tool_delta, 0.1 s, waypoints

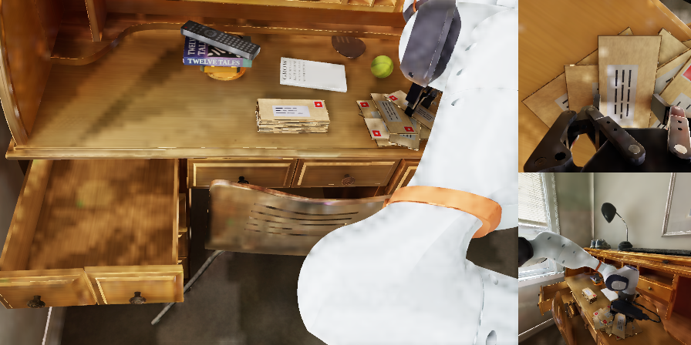R 477 694 830, -8 99 -10, -78 -12 -61, 69. Camera 713, 9 76 64, 99 -11 0

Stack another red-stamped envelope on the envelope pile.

R497509460500500500471
